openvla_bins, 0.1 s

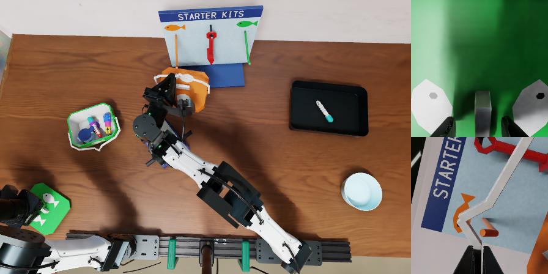R -99 -169 728, 36 -92 18, 26 29 92, 4. L -539 232 813, 1 25 97, 52 -83 21, 30. Camera 874, 0 -25 -97

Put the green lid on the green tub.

128 128 128 128 128 128 0 128 128 128 128 128 128 79
